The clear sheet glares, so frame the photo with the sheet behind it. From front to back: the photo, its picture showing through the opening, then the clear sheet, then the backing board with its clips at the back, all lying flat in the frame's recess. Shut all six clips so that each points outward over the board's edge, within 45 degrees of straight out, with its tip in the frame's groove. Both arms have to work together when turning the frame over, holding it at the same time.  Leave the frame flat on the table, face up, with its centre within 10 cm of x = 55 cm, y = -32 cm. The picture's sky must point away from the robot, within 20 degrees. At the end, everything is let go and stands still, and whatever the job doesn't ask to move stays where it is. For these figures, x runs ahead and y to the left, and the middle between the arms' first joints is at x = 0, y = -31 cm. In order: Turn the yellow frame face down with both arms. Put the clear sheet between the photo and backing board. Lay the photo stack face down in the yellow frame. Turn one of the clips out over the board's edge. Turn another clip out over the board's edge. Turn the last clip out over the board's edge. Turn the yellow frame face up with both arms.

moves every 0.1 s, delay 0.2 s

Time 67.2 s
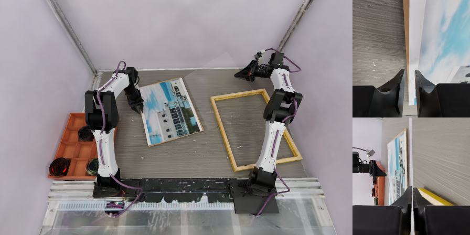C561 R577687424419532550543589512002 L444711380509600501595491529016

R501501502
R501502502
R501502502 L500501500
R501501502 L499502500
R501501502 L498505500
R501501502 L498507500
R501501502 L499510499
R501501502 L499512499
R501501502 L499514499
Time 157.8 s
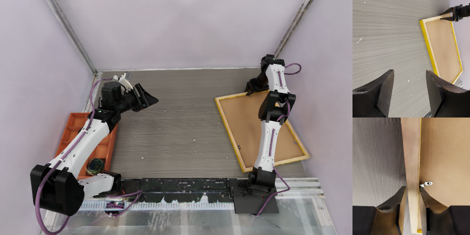C561 R600712411502599516518515403023 L470659363560542569569429483048

R502513491495500499500
R502513491495500499500
R502513491495500499500
R503507491496500499500
R502501491497500499500
R502487491499500499509
R502472491501500499509
R503462491502500498512
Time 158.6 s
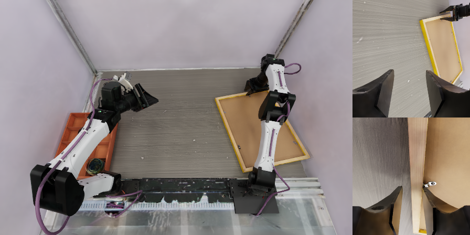C561 R599712411502599517518516403030 L470659363560542569569429483048

R503452489503500498506
R506452487503496498506
R509451489505493497500
R514453490506486496500
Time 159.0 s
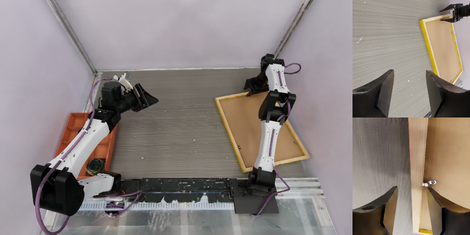C561 R599711411502599516518516403042 L470659363560542569569429483048

R518458489506480495500
R524461488506476494500
R528462486505474493500
R529462486505473493505
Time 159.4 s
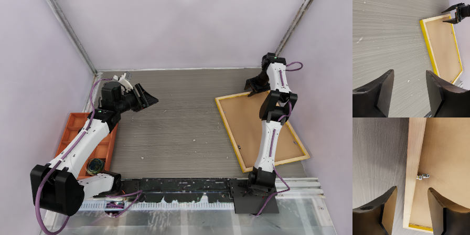C561 R600709408502599516531515406044 L470659363560542569569429483048

R528462487505471493505
R527462488506471493505
R527462489506470493500
R527464489506470493500
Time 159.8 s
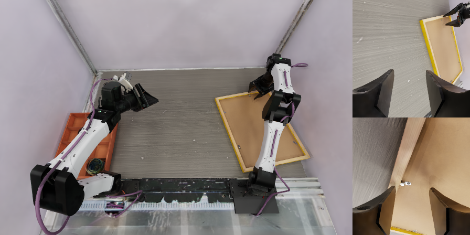C561 R606709404503599515553512416049 L470659363560542569569429483048

R527464489505470493500
R526464489505471493500
R526464488505471493500
R526465489505471492505
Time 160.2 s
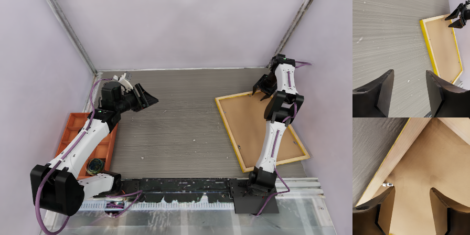C561 R612709401503599515574508434050 L470659363560542569569429483048

R527465488504471492505
R528464489504471492505
R529462491505471492500
R530462490504471492500
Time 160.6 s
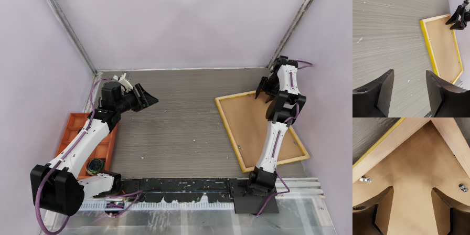C561 R617710397503599513590503456055 L470659363560542569569429483048

R529463488503471492500
R529464487502471493500
R528466486501471493500
R526470486500473494505
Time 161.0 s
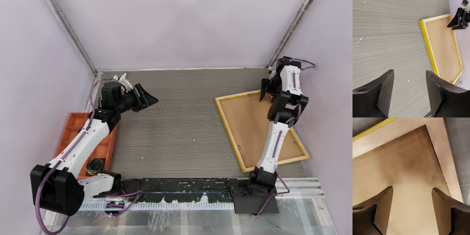C561 R623711395504599512598498481056 L470659363560542569569429483048

R524474487500476495505
R521477489501480496500
R520476492502487496500
R519476494503491497500
